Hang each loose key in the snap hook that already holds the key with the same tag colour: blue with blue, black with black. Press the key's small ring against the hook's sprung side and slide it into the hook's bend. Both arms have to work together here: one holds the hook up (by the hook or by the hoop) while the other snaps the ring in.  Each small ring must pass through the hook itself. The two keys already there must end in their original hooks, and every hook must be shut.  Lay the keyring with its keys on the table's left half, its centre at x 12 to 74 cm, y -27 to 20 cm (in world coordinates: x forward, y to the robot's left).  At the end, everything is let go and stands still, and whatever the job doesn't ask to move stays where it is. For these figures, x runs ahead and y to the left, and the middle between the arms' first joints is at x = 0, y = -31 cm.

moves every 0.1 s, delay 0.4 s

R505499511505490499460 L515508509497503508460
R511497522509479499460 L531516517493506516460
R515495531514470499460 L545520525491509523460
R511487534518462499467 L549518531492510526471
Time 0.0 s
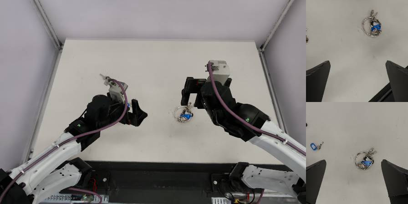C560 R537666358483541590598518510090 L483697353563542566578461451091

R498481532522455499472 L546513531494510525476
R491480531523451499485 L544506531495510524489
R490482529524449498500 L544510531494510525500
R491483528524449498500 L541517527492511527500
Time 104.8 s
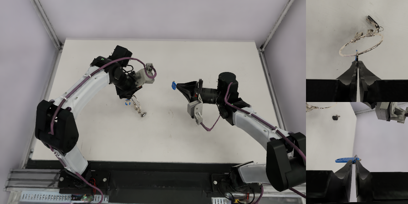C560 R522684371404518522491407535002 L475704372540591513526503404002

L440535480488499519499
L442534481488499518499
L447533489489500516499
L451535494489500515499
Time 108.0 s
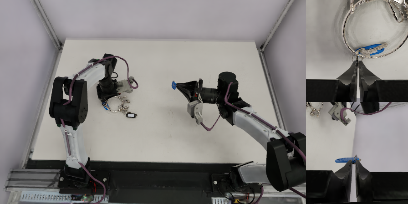C560 R522684372404518522491407535002 L440734385501600501524501403002

L501503497
L501502498
hold
hold
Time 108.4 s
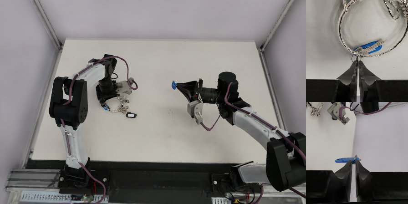C560 R522684372404518522491407535002 L439734384500600499524499403002

hold
hold
hold
hold
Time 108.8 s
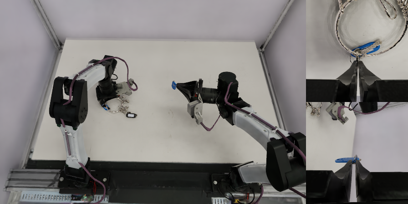C560 R522684372404518522491407535002 L439734383499600498524498403002

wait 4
L501500505
L500499509
L500499514
L499499518
L499496517
L498495516
L497495515
L497496515
L496497515
L495498514
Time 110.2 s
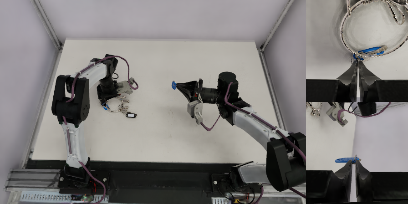C560 R522684372404518522491407535002 L439736385499600497524497403002

L495498514
L495499514
L495498512
L496497511
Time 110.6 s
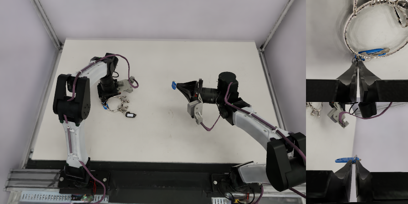C560 R522684372404518522491407535002 L439736387499600497524497403002

L496497510
L496497510
L496497510
L496497509
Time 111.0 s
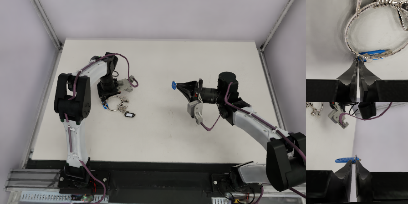C560 R522684372404518522491407535002 L439736388499600496524497403002

L497497508
L499497505
L500498502
L501500500
hold
